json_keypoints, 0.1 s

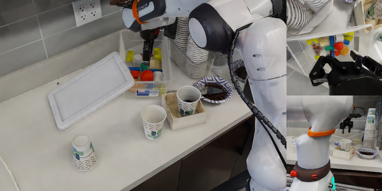R 675 -27 128, 0 1 -100, -78 62 0, 74. Camera -212 526 1021, 59 -35 -73, -51 -86 0
{"arm": {"points": [674.9, -27.4, 248.4, 711.5, -56.0, 128.2, 638.2, 2.7, 128.6]}}

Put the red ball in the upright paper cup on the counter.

{"arm": {"points": [674.5, -27.1, 246.8, 711.4, -55.9, 126.8, 637.9, 2.8, 126.9]}}
